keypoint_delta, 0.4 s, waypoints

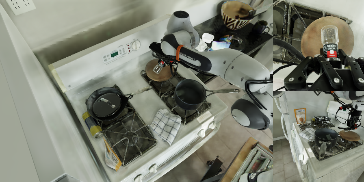R 154 832 732, -12 99 4, -71 -12 70, 40. Camera 950, 0 84 54, 100 0 0

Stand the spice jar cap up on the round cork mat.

R478488469523485593575494533
